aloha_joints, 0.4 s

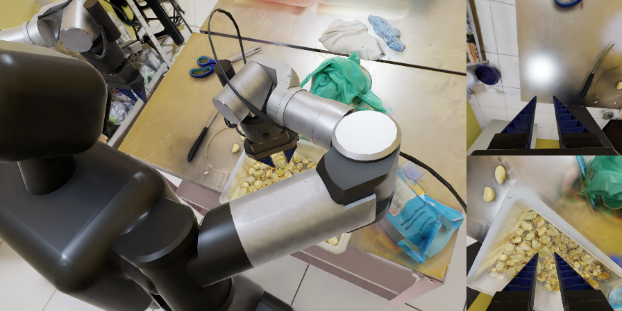R joints -80 -61 71 -119 -84 85 -54, 299 -156 62, 1 0 -100, 67 -74 1, 34. L joints -59 89 -46 -120 95 89 31, 301 295 129, 0 1 -100, 17 -99 -1, 37. Camera 29 -436 814, 27 46 -85, 48 -83 -29
[-1.025, 1.551, -0.798, -2.086, 1.665, 1.546, 0.544, 0.35, -1.397, -1.057, 1.245, -2.081, -1.471, 1.489, -0.942, 0.33]

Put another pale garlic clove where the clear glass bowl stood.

[-1.025, 1.551, -0.798, -2.086, 1.665, 1.546, 0.544, 0.37, -1.381, -1.046, 1.259, -2.066, -1.456, 1.477, -0.946, 0.00]
